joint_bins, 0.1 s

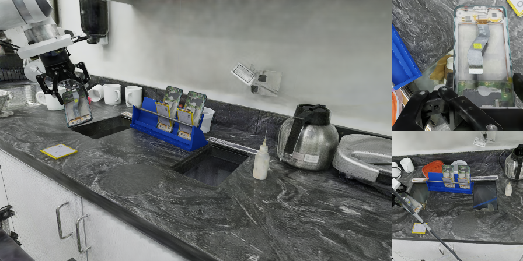R joints 38 5 0 -129 -28 131 4, 458 267 121, 21 -28 -94, -74 58 -33, 75. Camera 13 -468 324, 80 49 -34, 55 -83 7

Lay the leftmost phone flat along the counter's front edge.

130 132 130 131 128 122 123 104
